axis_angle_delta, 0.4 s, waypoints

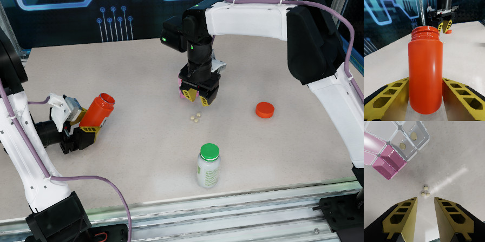R 345 3 58, 4 -3 -100, -64 -76 0, 30. L 305 285 52, 47 -84 -26, -88 -44 -16, 52. Camera -294 136 620, 71 -9 -70, -14 -99 -1

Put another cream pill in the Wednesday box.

right position: -0.2 0.0 -1.7; rotation: 0.01 -0.03 -1.00 9.6; gripper: 3.1
left position: 0.0 0.0 0.0; gripper: 3.6
